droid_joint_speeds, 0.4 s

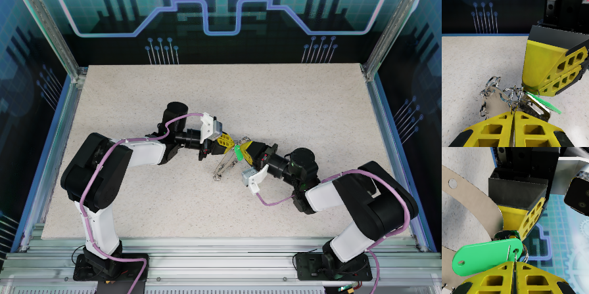R joints 27 92 18 70 -27 -90, 303 -64 159, 58 81 -6, 6 3 100, 3. L joints -28 109 55 27 61 23, 320 -26 147, -1 -97 -24, -100 1 0, 2. Camera -159 -2 953, 50 1 -86, 0 -100 -1

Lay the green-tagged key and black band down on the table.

[0.00, -0.01, 0.00, -0.01, 0.00, 0.00, 1.00, 0.00, 0.00, 0.00, 0.00, 0.00, 0.00, 1.00]
